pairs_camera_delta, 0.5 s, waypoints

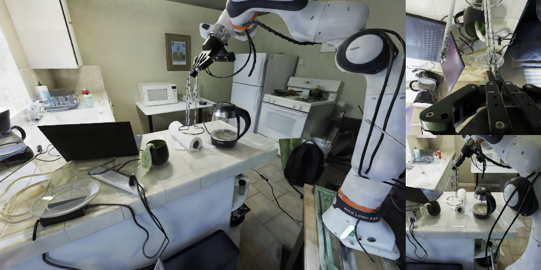R -40 -264 704, -56 83 0, 52 36 -77, 5. Camera 771, 1 -91 -42

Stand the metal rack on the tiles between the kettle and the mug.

position x=-6 y=+58 z=-87 rotation rx=+1.5 ry=-15.9 rz=-10.1 grip=-5
